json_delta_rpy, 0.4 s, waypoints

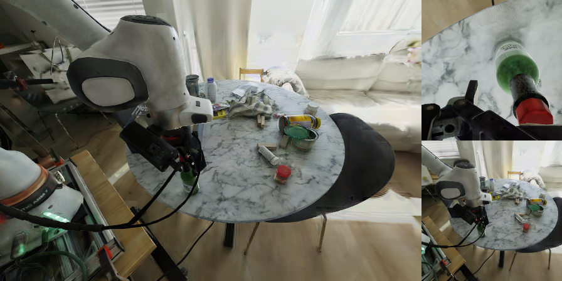R 331 -265 130, 0 0 -100, -2 100 0, 84. Camera 185 -529 494, 51 53 -68, 68 -73 -5

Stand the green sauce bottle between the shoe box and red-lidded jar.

{"arm": {"position": {"x": -0.2, "y": 0.9, "z": 0.5}, "rotation": {"roll": 0.0, "pitch": -0.1, "yaw": -0.1}, "grip": 0.95}}
